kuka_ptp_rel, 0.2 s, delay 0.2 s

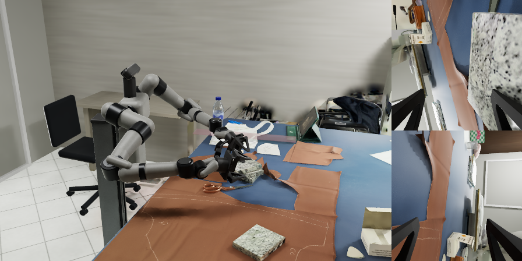R joints 19 70 34 -120 -10 -18 -23, 569 -340 150, 89 39 -24, 26 1 97, 75. L joints -43 28 -55 -104 -42 3 -25, 579 -121 103, 55 -72 -42, -23 35 -91, 71. Torso joints 704. Base. Camera 483 -1690 793, -8 94 -34, 100 8 0

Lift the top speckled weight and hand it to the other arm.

R: PTP_REL {A1 -0.49, A2 0.42, A3 -1.72, A4 0.00, A5 0.00, A6 -5.62, A7 1.86}
R: GRIP(74.4)
L: PTP_REL {A1 0.15, A2 2.48, A3 -0.24, A4 -2.21, A5 0.49, A6 0.04, A7 0.64}
L: GRIP(73.5)
